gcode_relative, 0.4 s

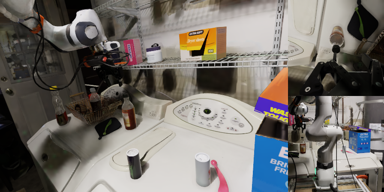R 588 238 240, 24 6 -97, -39 92 -4, 69. Camera 202 -486 412, 58 76 -29, 76 -64 -13

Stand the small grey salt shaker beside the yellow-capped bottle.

G91 G1 X18.2 Y-53.8 Z-15.5 A0.3 B-0.6 C-5.1 S69.6
